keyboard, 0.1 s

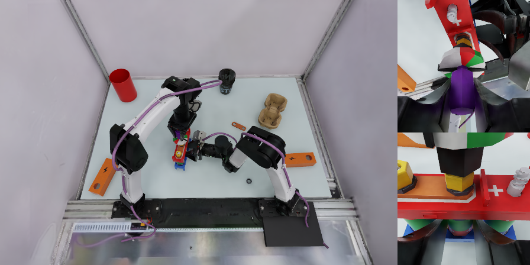R -81 901 436, -98 6 20, 20 -1 98, 36. L -92 767 435, -1 100 -1, 89 0 -46, 26. Camera 969, -1 86 51, 100 2 0

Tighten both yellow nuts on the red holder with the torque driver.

R> x16 L> x13
